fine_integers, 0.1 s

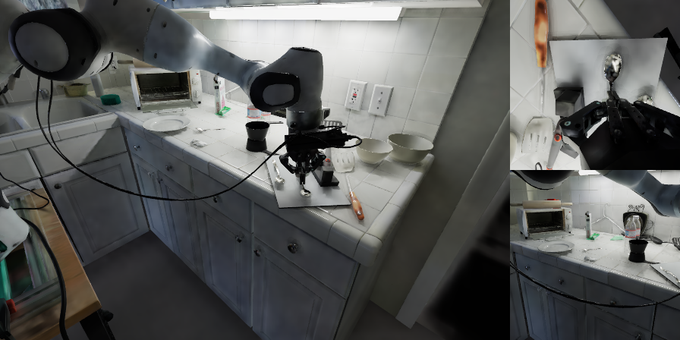R 670 -445 30, 8 -5 -100, -75 65 -9, 5. Camera 133 -776 419, 62 60 -51, 70 -71 1
67023,-44482,2975,-12806,28065,-1173,515

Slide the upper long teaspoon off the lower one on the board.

66765,-44433,2965,-12815,28126,-1130,329
